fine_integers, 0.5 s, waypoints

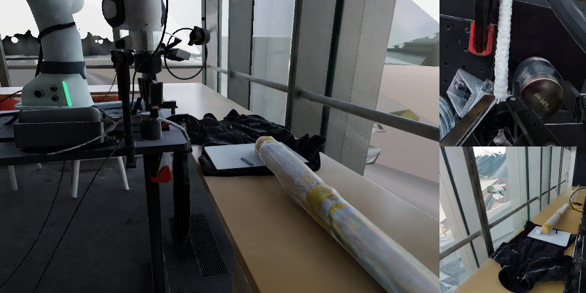R 252 -203 177, 2 2 -100, 25 -97 -2, 47. Camera 243 -1041 357, 23 92 -32, 97 -24 1
25184,-20323,17729,-30973,-3966,-283,4715

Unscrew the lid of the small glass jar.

22934,-19177,15892,-29105,-10516,561,766
